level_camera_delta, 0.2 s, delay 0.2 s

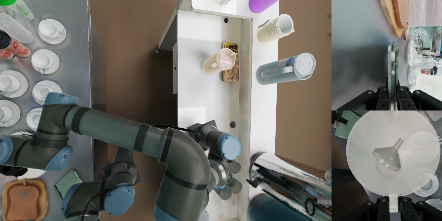R -365 727 -182, -14 97 -22, -85 0 53, 16. L -337 921 -521, -59 43 68, -28 -90 33, 10. Camera 972, 23 97 -6, 97 -23 0

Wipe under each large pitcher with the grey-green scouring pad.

R500500500500500500484 L509480489499501499490
